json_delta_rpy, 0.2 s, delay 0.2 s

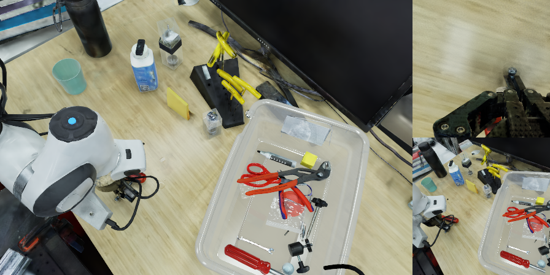R 352 46 15, 0 -1 -100, -17 99 -1, 6. Camera 309 -282 813, 33 32 -89, 69 -72 0

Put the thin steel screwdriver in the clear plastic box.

{"arm": {"position": {"x": -12.9, "y": -2.3, "z": 3.0}, "rotation": {"roll": -0.3, "pitch": 2.2, "yaw": 0.0}, "grip": 0.00}}
